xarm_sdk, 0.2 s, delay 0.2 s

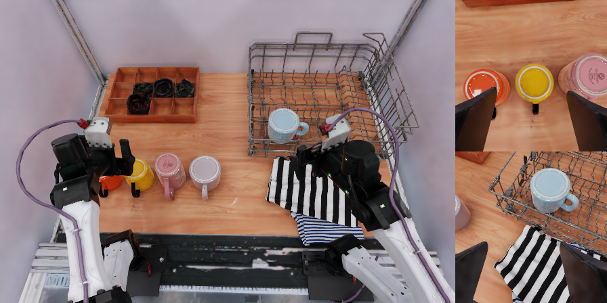R 238 -193 261, 84 40 -36, 43 -90 0, 85. L 244 336 207, 83 -9 -55, -9 -100 2, 85. Camera -166 -1 948, 50 3 -86, 2 -100 -2
right.set_servo_cartesian([237.5, -192.7, 261.2, -179.8, -69.2, 25.2])
right.set_gripper_position(837)
left.set_servo_cartesian([244.3, 336.5, 207.1, 178.2, -56.6, -3.7])
left.set_gripper_position(838)

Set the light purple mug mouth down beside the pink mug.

right.set_servo_cartesian([237.4, -192.7, 261.0, -180.0, -69.0, 25.4])
right.set_gripper_position(846)
left.set_servo_cartesian([247.3, 336.6, 209.9, 179.4, -58.1, -5.2])
left.set_gripper_position(842)
